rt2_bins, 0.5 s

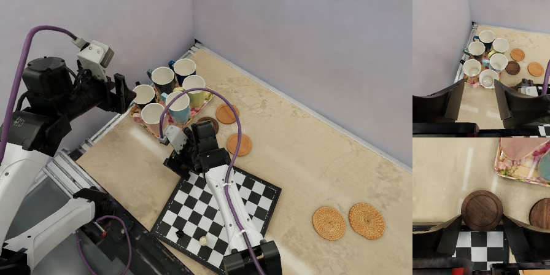R 290 220 37, -14 68 -72, 98 21 0, 86. L 288 407 277, 89 19 -42, 21 -98 -1, 64. Camera 142 -1 762, 32 27 -91, 62 -78 -1

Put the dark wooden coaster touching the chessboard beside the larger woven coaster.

0 140 85 173 131 131 91 59 128 128 128 128 128 128 72
